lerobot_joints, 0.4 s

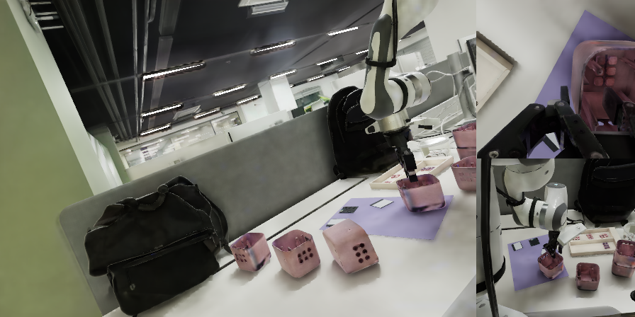R joints -21 19 8 -138 2 155 -62, 474 -108 86, -3 3 -100, -72 69 5, 36. Camera -83 600 399, 95 -30 -7, -31 -88 -36
{"j1.pos": -20.9, "j2.pos": 18.7, "j3.pos": 7.6, "j4.pos": -137.8, "j5.pos": 1.7, "j6.pos": 154.6, "j7.pos": -61.7, "grip.pos": 43}

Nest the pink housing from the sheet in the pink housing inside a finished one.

{"j1.pos": -20.5, "j2.pos": 21.3, "j3.pos": 6.9, "j4.pos": -136.5, "j5.pos": 0.7, "j6.pos": 155.8, "j7.pos": -61.4, "grip.pos": 26}
